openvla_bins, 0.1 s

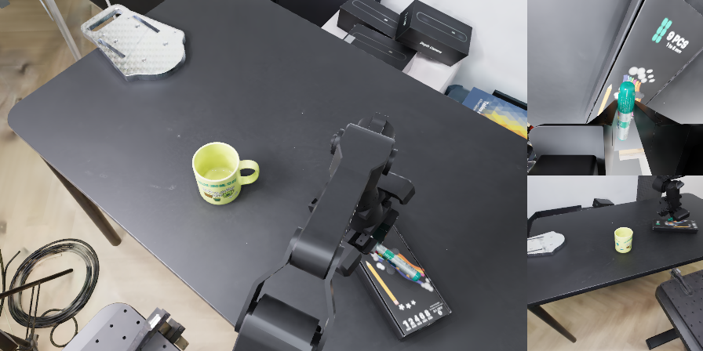R 185 117 736, 33 64 69, 66 -68 31, 14. Camera 774, 0 -51 -86

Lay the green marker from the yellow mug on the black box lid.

128 129 130 128 128 128 0
